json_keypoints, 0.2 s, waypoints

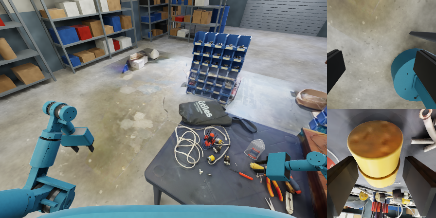R 459 -542 28, 38 43 -82, -84 54 -11, 46. L 478 415 181, 5 -2 -100, 0 -100 2, 72. Base. Camera 59 2 823, 75 0 -66, 0 -100 0
{"right": {"points": [412.5, -594.1, 125.7, 486.2, -560.0, 31.4, 430.8, -524.4, 24.2]}, "left": {"points": [471.7, 417.4, 300.4, 477.6, 368.9, 181.5, 477.6, 460.9, 179.6]}, "base": [0.0, 0.0, 0.000]}

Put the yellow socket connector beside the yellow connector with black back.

{"right": {"points": [413.3, -593.5, 123.7, 487.0, -559.5, 29.3, 431.9, -524.0, 22.2]}}
